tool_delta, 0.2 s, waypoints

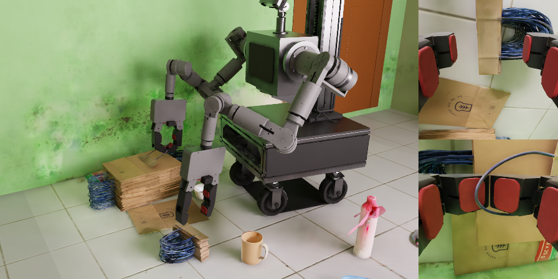R -222 808 2002, -9 99 -6, -83 -11 -55, 1. L -58 839 1441, -16 99 -1, -76 -13 -64, 106. Camera 994, 0 34 94, 100 0 0

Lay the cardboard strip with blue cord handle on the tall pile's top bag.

R500502495500500500539 L500500500
